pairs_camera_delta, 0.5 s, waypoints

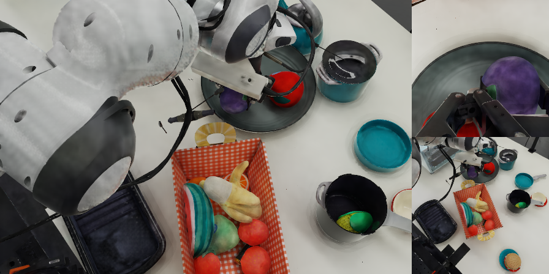R 62 -80 1056, -6 56 82, -88 -41 22, 56. Camera 960, 0 -45 -89

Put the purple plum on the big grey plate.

position x=+14 y=+4 z=+25 rotation rx=-0.1 ry=+1.7 rz=-2.3 grip=+22
